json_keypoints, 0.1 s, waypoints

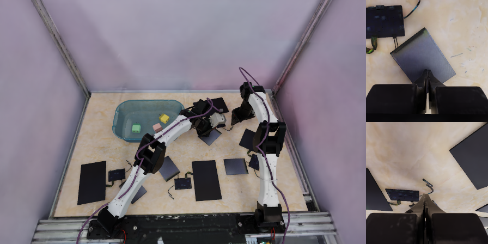R 492 -272 40, 4 0 -100, -95 -30 -3, 0. L 434 -126 22, 11 -65 -75, -98 -19 2, 0. Camera -127 43 949, 57 -3 -82, -3 -100 2
{"right": {"points": [488.2, -272.7, 159.6, 502.0, -269.4, 40.0, 482.9, -275.4, 39.3]}, "left": {"points": [421.4, -48.4, 112.8, 424.4, -128.0, 22.5, 444.1, -124.3, 22.1]}}

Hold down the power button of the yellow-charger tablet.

{"right": {"points": [487.3, -273.1, 144.5, 496.7, -269.2, 24.5, 477.7, -275.4, 24.5]}, "left": {"points": [422.2, -48.6, 103.0, 425.2, -128.3, 12.7, 444.9, -124.6, 12.4]}}
